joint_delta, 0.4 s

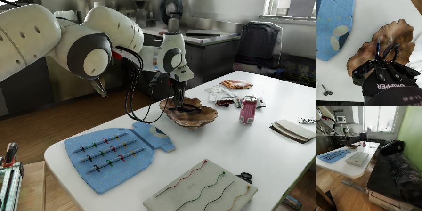R joints 22 67 14 -51 -18 128 76, 730 396 73, 16 5 -99, 64 76 14, 10. Camera 277 -510 572, 32 84 -44, 93 -36 0

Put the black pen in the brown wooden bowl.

R501527509549514477493490
